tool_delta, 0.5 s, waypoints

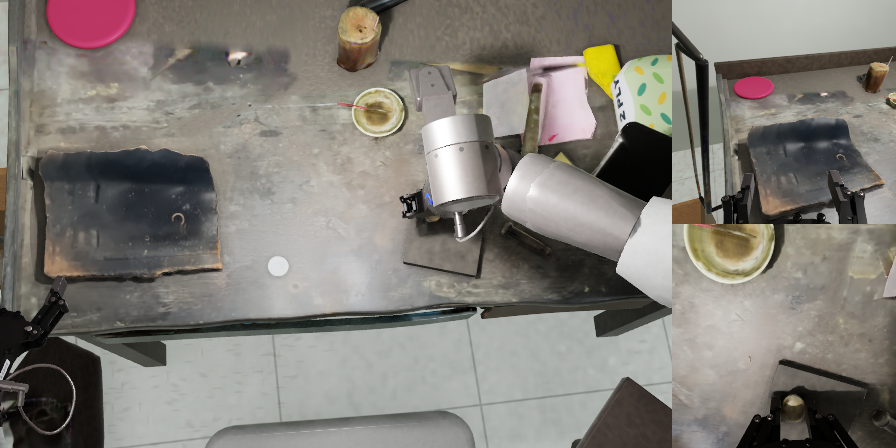R 121 992 291, -1 99 10, 100 0 10, 23. L -338 871 176, 20 28 94, 98 -5 -20, 70. Camera 1023, 0 96 27, 100 0 0

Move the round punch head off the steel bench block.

R502500477500500499477
